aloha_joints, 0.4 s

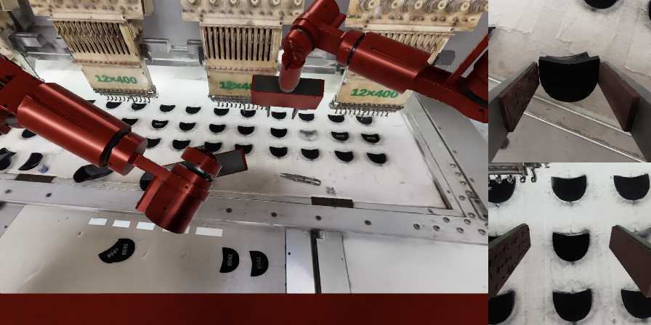R joints 3 103 2 -35 67 78 58, 657 -108 86, 48 -7 -88, -14 -99 0, 67. L joints -20 103 19 -103 -78 86 -133, 461 103 57, 54 16 -82, 28 -96 0, 50. Torso joints 590. Base. Head 0 52. Camera 113 1 534, 62 0 -78, 0 -100 0
[-0.352, 1.794, 0.331, -1.805, -1.361, 1.499, -2.321, 0.53, 0.057, 1.801, 0.031, -0.615, 1.163, 1.354, 1.018, 0.71, 0.590, 0.000, 0.000, 0.000, 0.000, 0.901]

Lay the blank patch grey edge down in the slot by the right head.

[-0.345, 1.791, 0.299, -1.804, -1.363, 1.527, -2.309, 0.50, 0.057, 1.801, 0.031, -0.615, 1.163, 1.354, 1.018, 0.70, 0.590, 0.000, 0.000, 0.000, 0.000, 0.900]
